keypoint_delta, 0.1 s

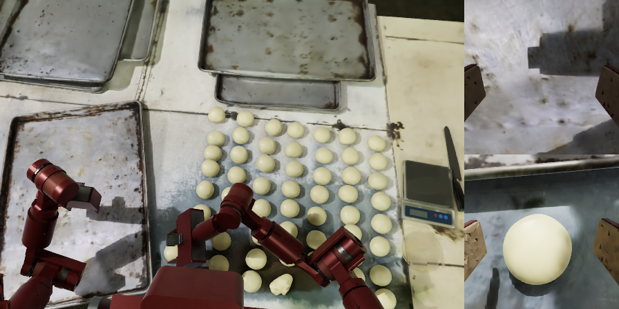R -150 1066 253, -56 83 -5, -8 0 100, 69. L -421 1050 367, -1 100 4, 100 1 -10, 74. Camera 1114, 2 89 46, 100 -2 0

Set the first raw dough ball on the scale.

R501514499499500504500500495
